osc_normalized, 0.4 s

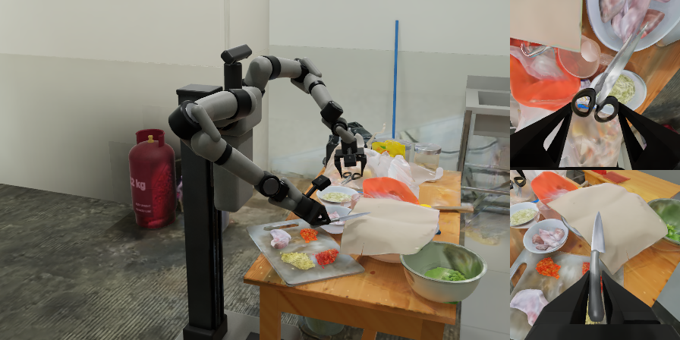R 403 -183 151, 53 59 -60, 75 -67 0, 20. L 404 220 158, 12 8 -99, -97 -21 -14, 69. Base. Camera 739 -1676 865, -33 88 -34, 94 35 0

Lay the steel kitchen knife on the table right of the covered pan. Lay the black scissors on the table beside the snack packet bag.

[0.026, -0.274, -0.008, -0.007, -0.001, -0.287, 0.70, -0.315, 0.109, -0.064, -0.063, -0.008, 0.279, -0.41, 0.000, 0.000, 0.000]
